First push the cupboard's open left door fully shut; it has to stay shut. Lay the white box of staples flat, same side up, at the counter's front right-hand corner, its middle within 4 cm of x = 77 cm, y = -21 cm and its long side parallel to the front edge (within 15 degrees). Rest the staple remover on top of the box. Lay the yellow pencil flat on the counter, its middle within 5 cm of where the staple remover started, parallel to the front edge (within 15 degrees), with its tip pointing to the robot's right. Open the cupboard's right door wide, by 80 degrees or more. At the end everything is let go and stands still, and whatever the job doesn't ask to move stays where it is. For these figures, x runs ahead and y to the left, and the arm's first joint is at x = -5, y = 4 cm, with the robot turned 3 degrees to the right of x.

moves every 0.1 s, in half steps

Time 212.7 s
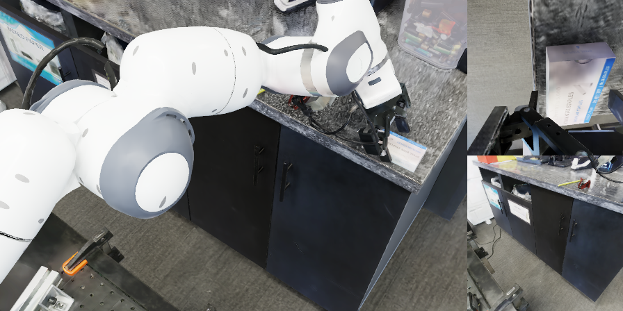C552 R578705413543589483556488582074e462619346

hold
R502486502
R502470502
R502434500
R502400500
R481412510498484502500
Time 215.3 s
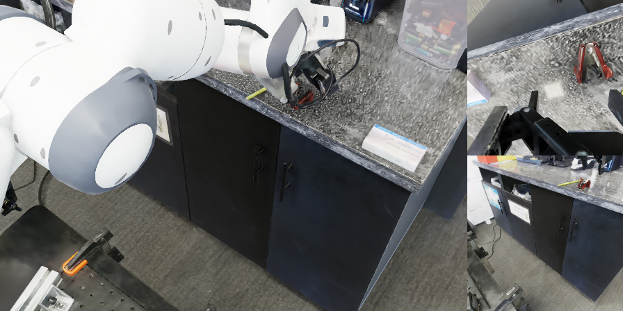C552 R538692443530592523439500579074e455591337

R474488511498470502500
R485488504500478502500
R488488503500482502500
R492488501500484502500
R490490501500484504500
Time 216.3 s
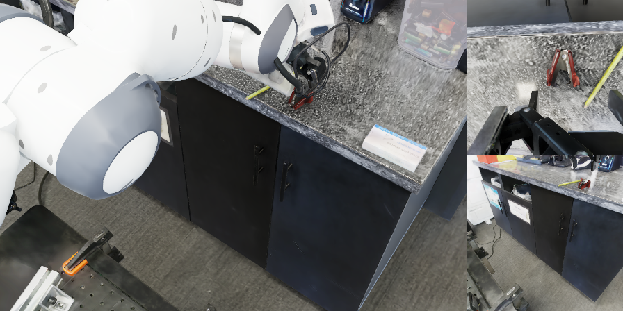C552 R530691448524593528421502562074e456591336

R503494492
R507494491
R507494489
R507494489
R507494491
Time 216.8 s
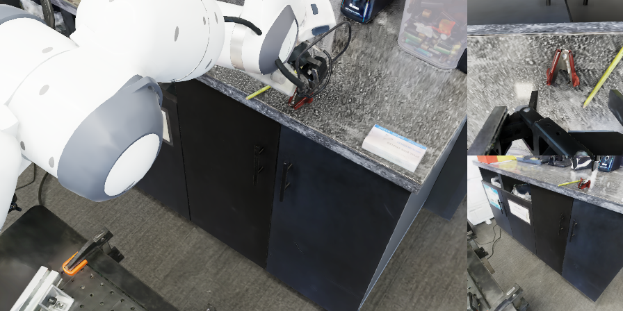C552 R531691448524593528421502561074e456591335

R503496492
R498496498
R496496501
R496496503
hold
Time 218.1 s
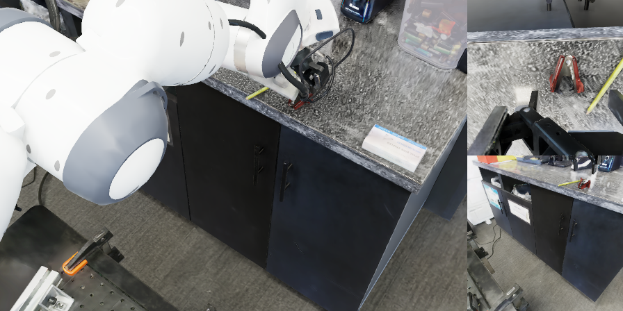C552 R532694447521594527421500561074e457593335

R534592538
R528580534
R525562529504504497500
R523538527504504497500
R521518523505504495500
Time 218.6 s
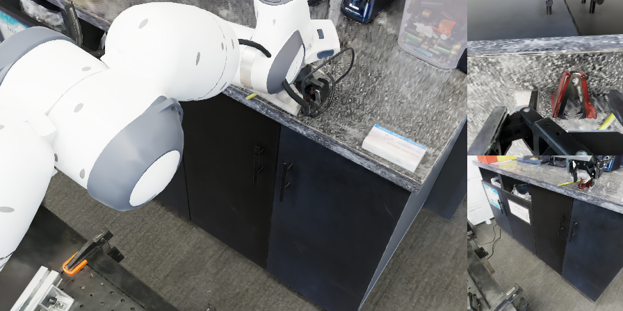C552 R533705449520594526421500562074e460601339

R520506521505502495500
R518502518505502495500
R516504518504502497460
R514508516502502496460
R512510516502502496460
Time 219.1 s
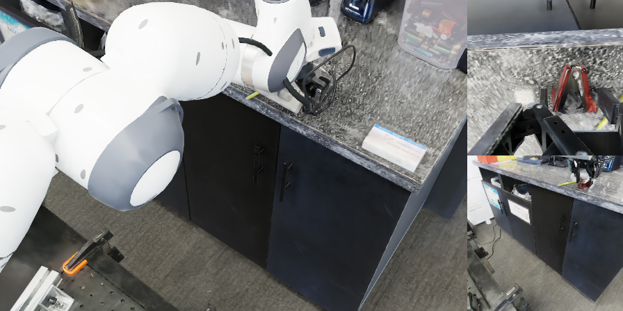C552 R534704450521594527422500562047e460601340

R512510514502502496460
R510512513502502496461
R511514511502502498470
R509514509502502498470
R507514507502502498470
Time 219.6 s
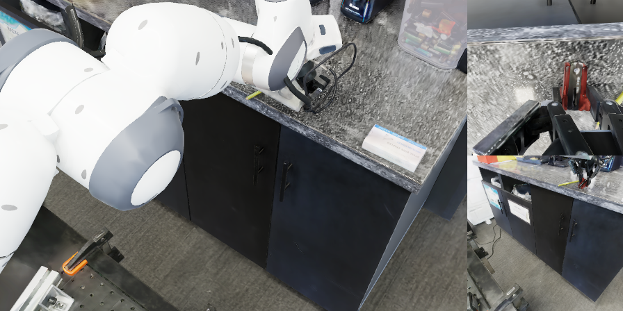C552 R535704451522594528422500562030e460602340

R505514505
R504514502
R502514500
R500514498
R500504498
R500494498
R500470498
R500446498
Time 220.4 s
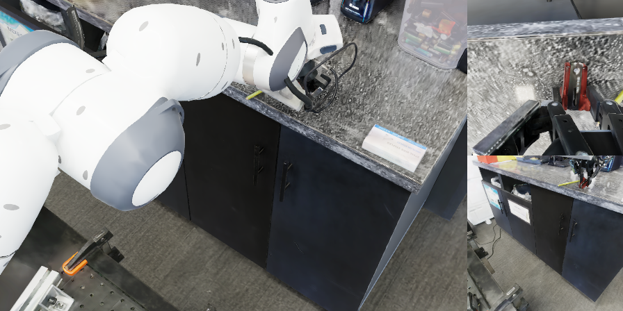C552 R536703452523593528422500562030e460602340

R498426498
R495412493
R489424491
R485442488
R482462486
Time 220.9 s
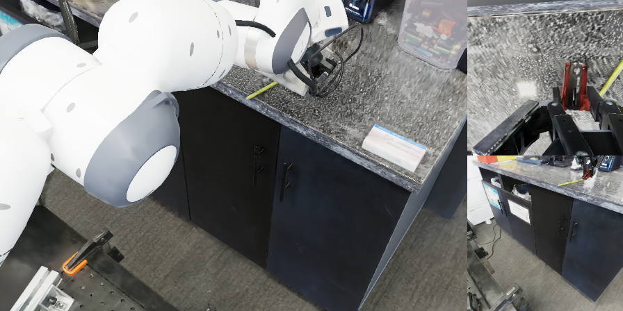C552 R538695453525593529422501563030e459600340

R482476486
R482482486
R482482486
R484480486
R488482486
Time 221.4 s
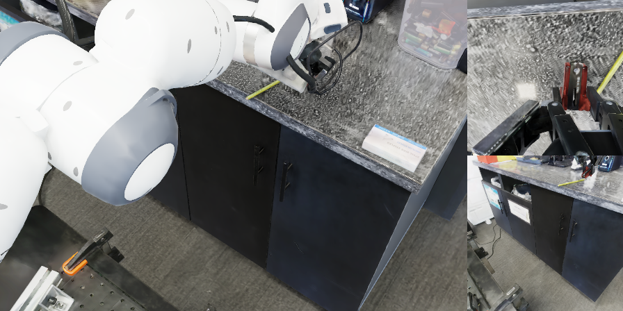C552 R536693453523593528422500563030e459599339

R490488487
R495496489
R499502492
R502506496
R504506502
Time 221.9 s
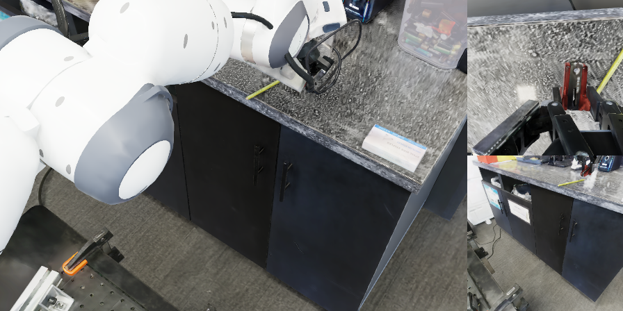C552 R535692451522594527422500563030e458596338

R503502506
R503500508
R503500508
R503500506
R505500507
R505500507
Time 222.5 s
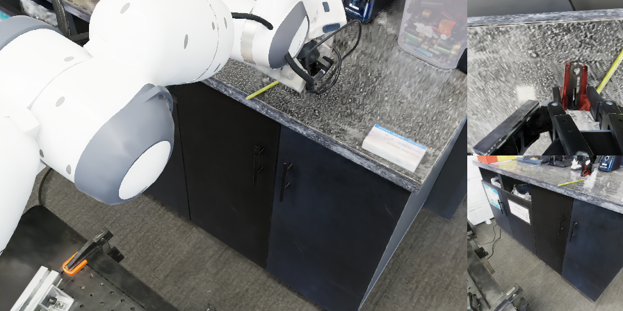C552 R535692451522594527422500563030e458596338

R503502506
R503502504
R503502504
R503502504
R503504504
R503504504
R526504485500512500490
R551504464500522500490
R564502453500530500490
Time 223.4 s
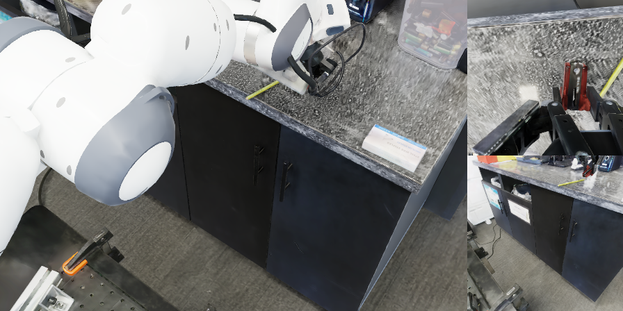C552 R538692449523593527425500566030e458596338

R574502443500536500490
R576500441500538500490
R569500444500536500490
R570500442500536500490
R570500440500538500490
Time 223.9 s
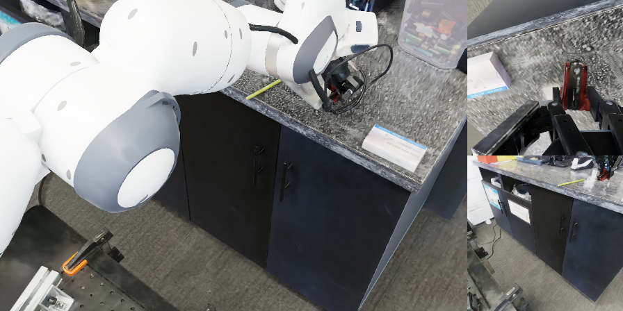C552 R552692438529593522440500580030e460597336

R567502444498538500490
R570502442498538502490
R572502440498540502490
R569502444498538502490
R572502442498538502490
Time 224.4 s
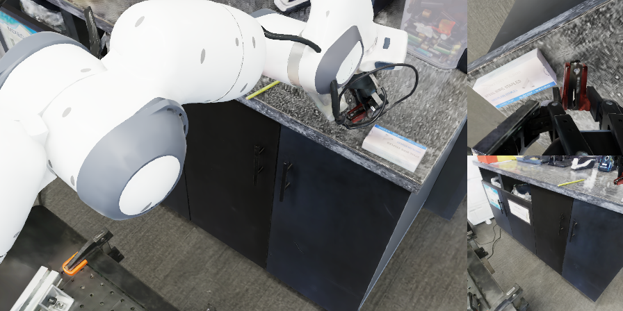C552 R564692427533593515458500591030e462599335

R574502441498540502490
R572500442498538500490
R567504446498534500490
R558508455498530500490
R549510462498528500490
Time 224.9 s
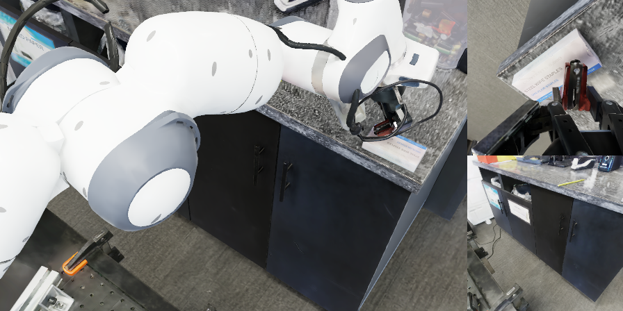C552 R576693417535593509475500597030e465603335

R542508467498524500490
R531506476498520500490
R520510484498514500490
R511512489498510500490
R507512493498508502490
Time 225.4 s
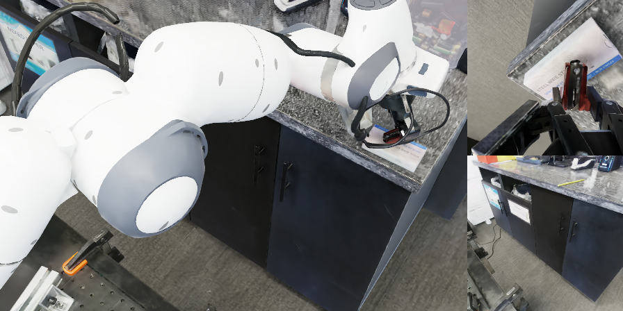C552 R580696415535593507481500598030e467607336

R507512493498508500490
R507512493500508500490
R507514493498508500490
R509516493500508500490
R509510493500506498490
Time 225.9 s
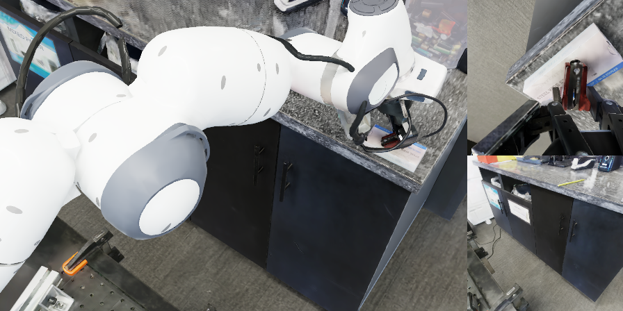C552 R579698414535594506482500598030e467608336

R511506495500506498490
R509506493498506498490
R509506493498506498490
R509506493498506498490
R509506493498506498490
R509506493498506498490
R507506495
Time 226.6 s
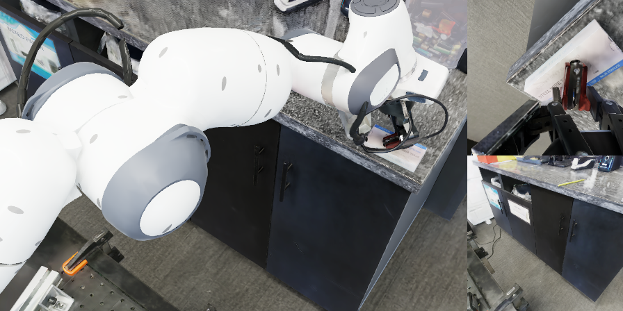C552 R580698414535593506484499599030e467608336

R502506496
R500506498
R498506498
R498506498
R498506498
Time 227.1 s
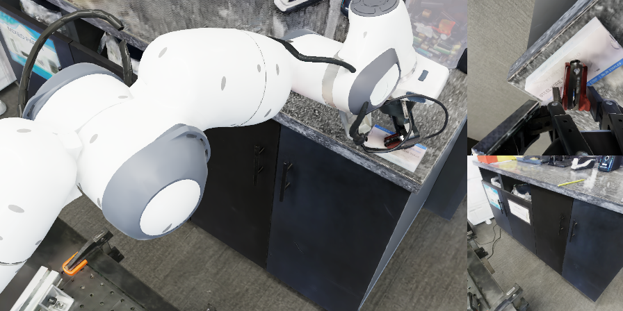C552 R581698414536593506485500599030e467609336

R498506498
R498506498498500502539
R498506498498500502539
R498506498498500502539
R498502498498500500528
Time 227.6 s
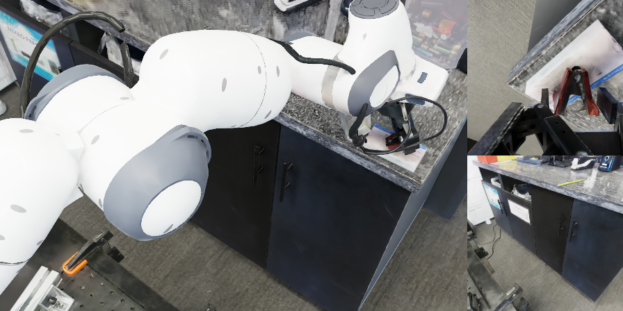C552 R580700414535593505485500599059e467610336

R500496500500500500516
R502486500
R502482500
R500486498
R497492496
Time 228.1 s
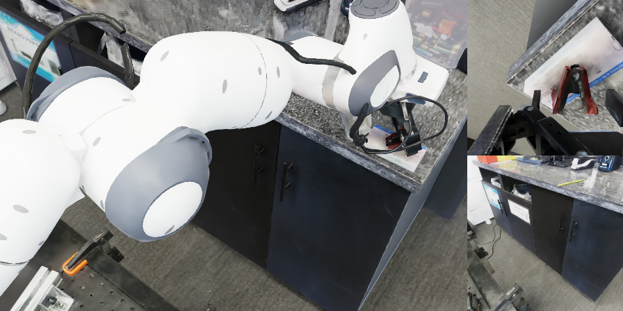C552 R581700414536593506485500599068e468610337

R495496495
R495496495
R495496495
R495496495
R495480495
R495466495
R495428495
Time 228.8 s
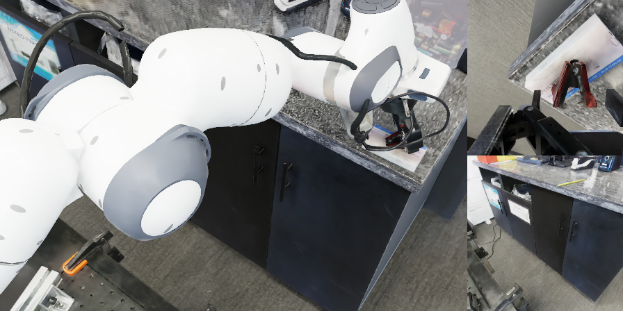C552 R581697414536593505485500599068e467609336

R495396495
R470414516500492504500
R443444537499486506500
R431482550499480506500
R418508556497478506492
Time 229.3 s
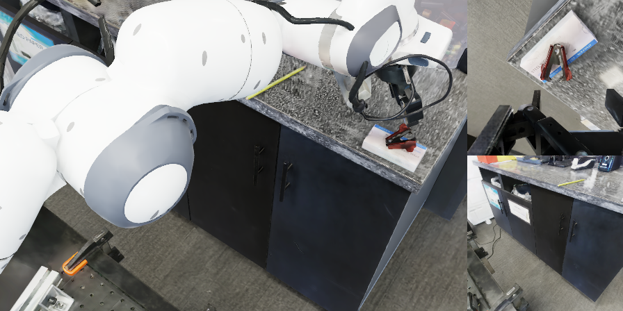C552 R576683418534594506482500598068e464602336

R417516556497476508492
R423514551497478506493
R423508551497476506496
R423504551497476506500
R428504548497476506500
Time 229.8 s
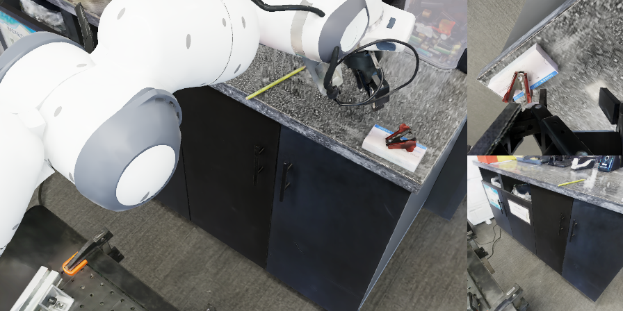C552 R562685429530595509471501596056e460600338

R424506547497476506500
R421510549497476506500
R426512545497478506500
R424516547497476506492
R423518549497476506492
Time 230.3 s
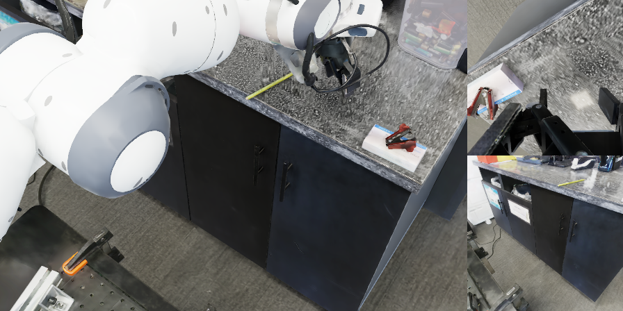C552 R549686439526596511459500591052e457599341

R430518546497478506492
R428522548497478506495
R427524550498478504495
R434528548498478504500
R433532552498478504500
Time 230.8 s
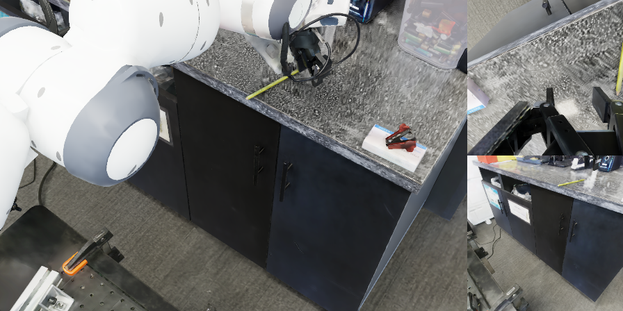C552 R536689448522597512450501586043e454599344

R435536552498478504500
R441538551498478504500
R461532542500482504500
R469530537500484502492
R477526536500486502492
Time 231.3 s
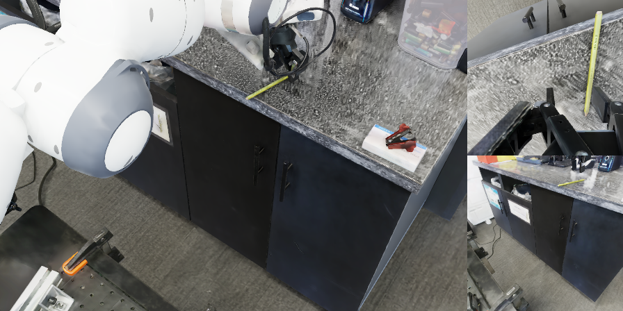C552 R525692454519598512442501581039e451600346

R479524536500488502493
R481522536500488502500
R485522536502490502500
R490520535502490502500
R492520531502490500500
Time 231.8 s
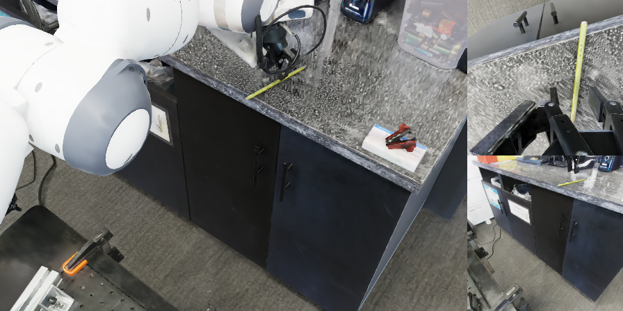C552 R521694457517598512439501579035e450601348

R492520531502490500500
R492520531502490500500
R494518530502492500500
R499516526502492500500
R503514523502494500500
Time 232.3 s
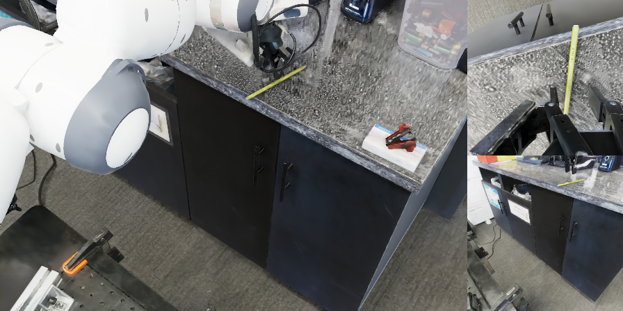C552 R518695459517598512437501578035e450602349

R505514521502494500500
R506514519
R506514519
R506512519
R506508515
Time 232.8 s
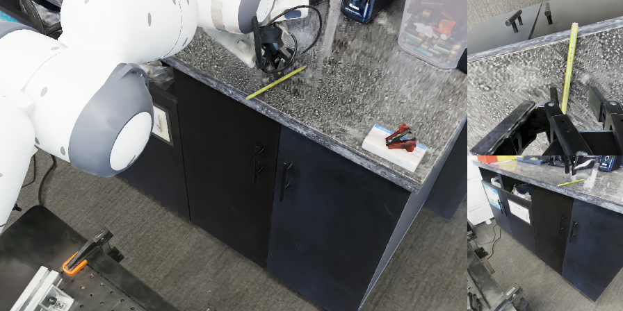C552 R519697460516598512436501576035e450604349

R505502511
R501496504
R500494500
R496494498
R497496496
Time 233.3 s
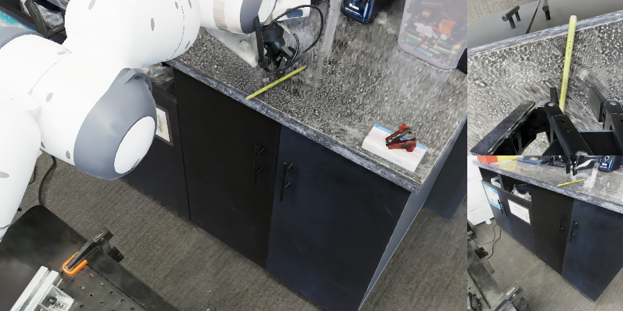C552 R520697462517598513435501576035e451606350

R497498496
R497498496
R497498496
R497498496
R497498496
R497498496
R497498496
R497498496
R497498496
R497498496
R497498496
R497498496
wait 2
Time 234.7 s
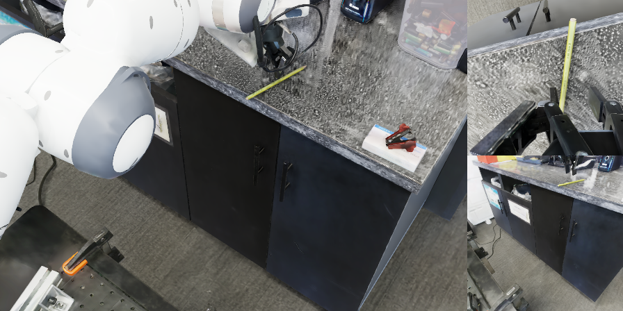C552 R519697461516598513435501576035e451605350

hold
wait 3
R505506505
R509510507502504500500
R513514510
R515518512
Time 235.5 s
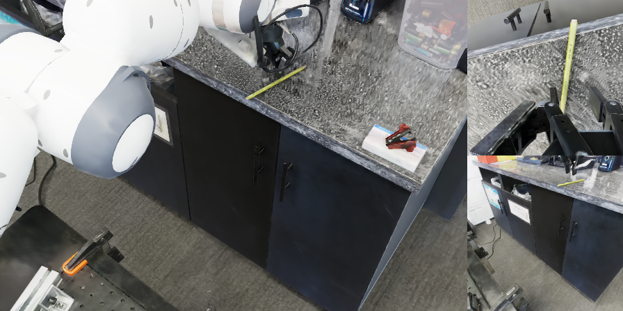C552 R519697461516598513435501576035e451605350

R518522516502506498500
R520526519502506498500
R521528523504508499500
R525528527504506499500
R527528529504506497500
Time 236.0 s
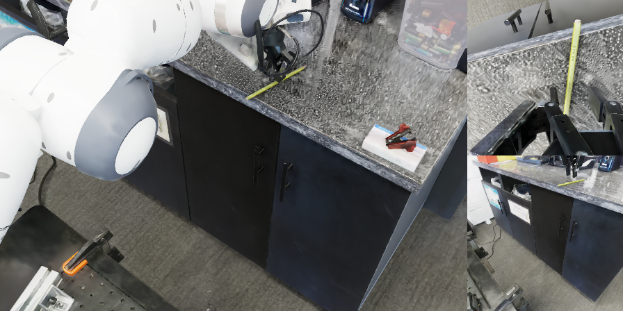C552 R520699460516598512437501577035e451607350

R525524529504506497500
R521524527504506497500
R519526527504504497500
R519526527
R519528527
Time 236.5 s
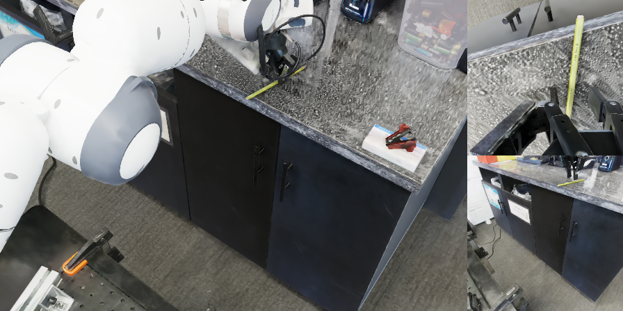C552 R521702461516598512438501578035e452610351

R521530529
R521532529
R521532529
R519530528
R517528526
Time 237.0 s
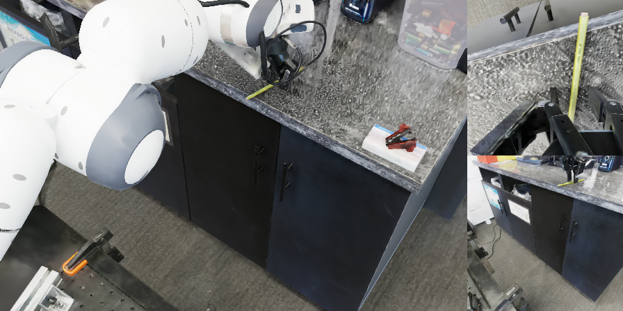C552 R522706462516598512438500578035e453613352

R515526526
R515526526
R513524526
R513526524
R500500500500500500500
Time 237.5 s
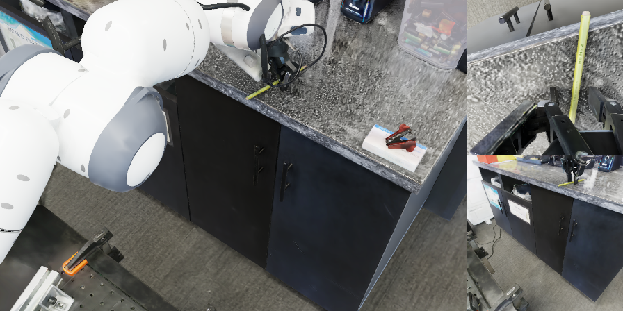C552 R523707462516598512438500578035e453614352

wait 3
R500498500
R500498500500500500495
R500498500500500500465
R500498500500500500465
R498498500500498500472
R496502501498498500488
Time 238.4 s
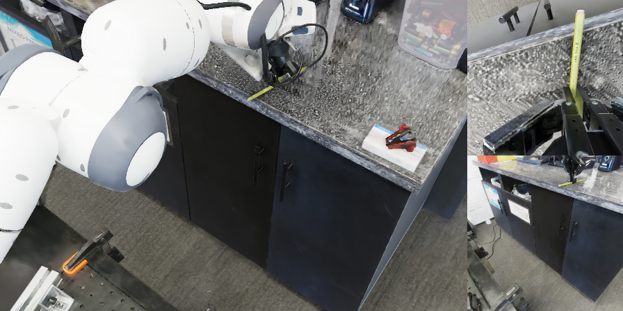C552 R523706462516598513438500579006e453614352

R498502502498498500494
R498502502500500500494
R500502500500500500494
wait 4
R500488500
R500474500
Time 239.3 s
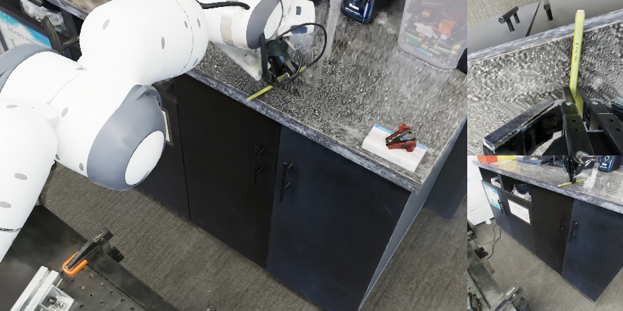C552 R523706462516598512438500578006e452614352

R500450500
R500428500
R500436500
R500456500
R498478500
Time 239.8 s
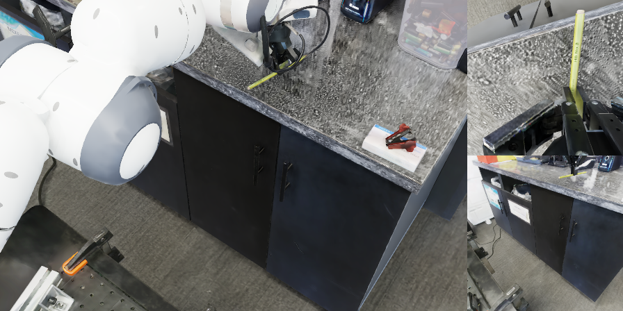C552 R523697462516598512438500579006e452610351

R498496500
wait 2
R500498504
R500496504
R501496504
R500496504
R501496504
R500496504
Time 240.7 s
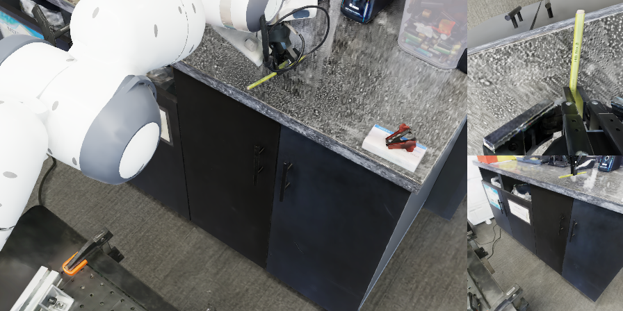C552 R523697461516598512438500579006e452610351

R500498504
hold
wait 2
R506500497502514500494
R511502489502530500494
R514502484504544500494
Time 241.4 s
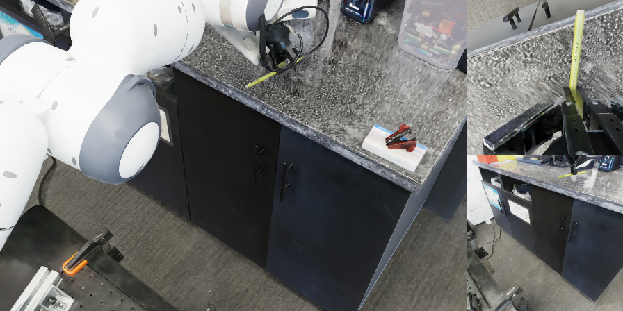C552 R523697461516598512443499582006e452610351

R517502480502552498494
R517502478502554498494
R513502475502554498494
R511502475502554498494
R512502471502554500494
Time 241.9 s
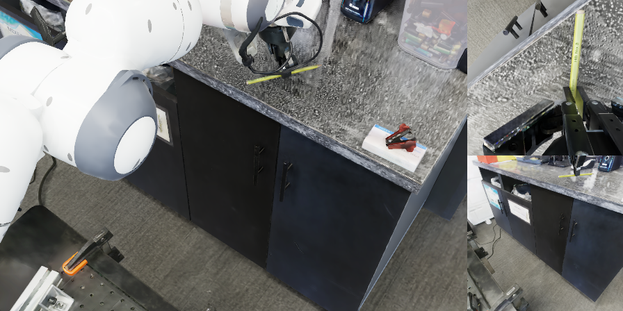C552 R526697459519598509472496596006e451610352

R512502471500556500494
R512502469500556500494
R512502469500556500494
R510502471500554498494
R510500471500554498494
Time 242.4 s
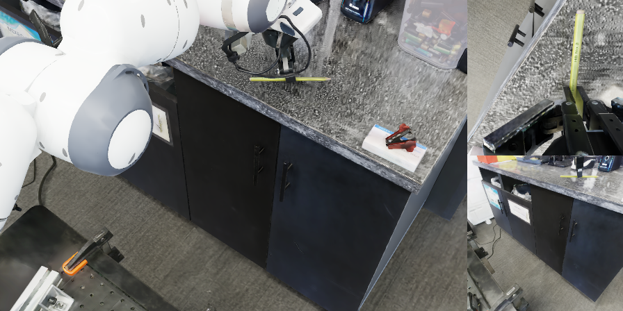C552 R529698455522597505504494600006e449610353

R510502471498556498494
R510502471498556498494
R511502473498556498494
R513500477500554498494
R515500480500554496494
